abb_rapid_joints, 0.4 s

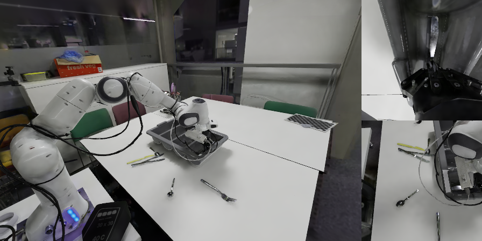R joints 3 51 -22 -85 30 141 -31, 729 -196 56, 17 -1 -98, 2 100 -1, 9. Camera 51 -684 650, 63 65 -42, 69 -72 -7
MoveAbsJ [2.6,51.4,-22.1,-84.7,30.4,140.6,-31.2], vmax, fine, tool0;
g_MoveTo 9.1;

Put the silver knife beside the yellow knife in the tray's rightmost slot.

MoveAbsJ [2.2,52.1,-21.9,-83.3,30.5,140.3,-31.5], vmax, fine, tool0;
g_MoveTo 0.1;
